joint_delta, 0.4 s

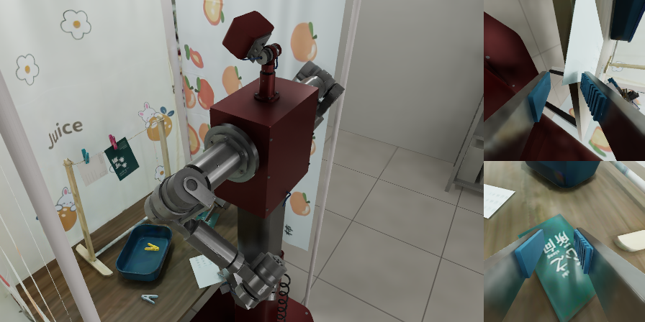R joints 118 -113 113 49 18 -69 84, 339 -98 48, 16 71 -68, 97 -23 0, 36. L joints -42 -105 132 -57 -37 -45 -31, 100 87 1, 77 -26 -59, 55 -19 81, 37. Camera -437 756 1142, 46 -68 -58, -83 -56 0

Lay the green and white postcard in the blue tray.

R500500500500500500500499 L484508526508458485513476
